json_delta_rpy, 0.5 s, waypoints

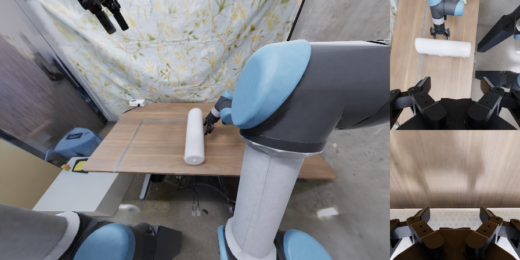R 592 -29 61, -1 42 -91, -100 -2 0, 85. L 451 240 609, 3 -31 -95, -100 -9 0, 85. Camera 37 15 630, 69 3 -72, 3 -100 -2

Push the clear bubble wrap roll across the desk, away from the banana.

{"right": {"position": {"x": -0.2, "y": 40.4, "z": 0.9}, "rotation": {"roll": 0.5, "pitch": 0.0, "yaw": -1.0}}, "left": {"position": {"x": 0.0, "y": 0.0, "z": -0.1}}}
